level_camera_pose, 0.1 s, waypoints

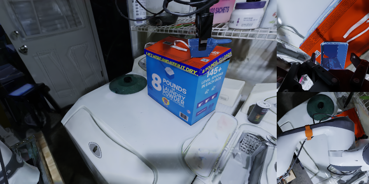R 192 136 455, 12 99 11, 22 -13 97, 89. Camera 436, -4 56 83, 100 8 0
R548534364512599511522487597089

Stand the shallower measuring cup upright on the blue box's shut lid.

R545526361511599511522487597089
